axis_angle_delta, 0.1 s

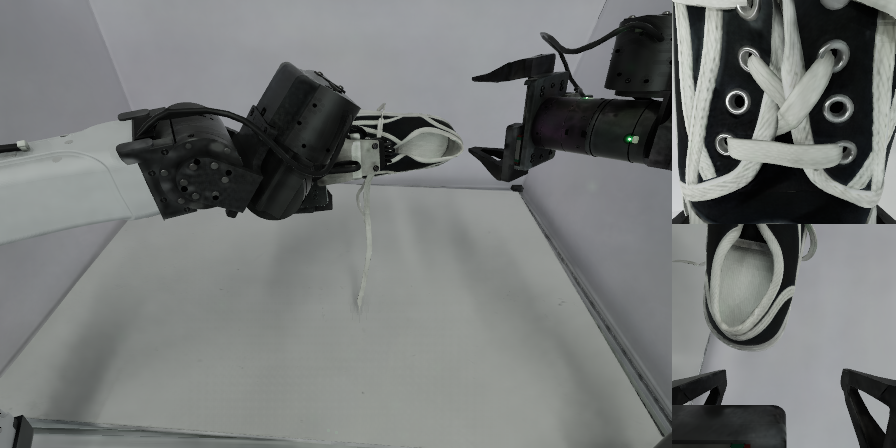R 358 -189 405, 80 54 -27, 23 14 96, 93. L 325 46 364, 94 -8 -33, -34 -10 -94, 85. Camera -89 3 594, 75 1 -66, 2 -100 1

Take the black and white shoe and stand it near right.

right position: 0.0 0.0 0.2; rotation: 0.40 -0.82 0.41 0.5
left position: 0.3 0.8 1.9; rotation: -0.54 -0.66 0.53 4.8; gripper: 4.4
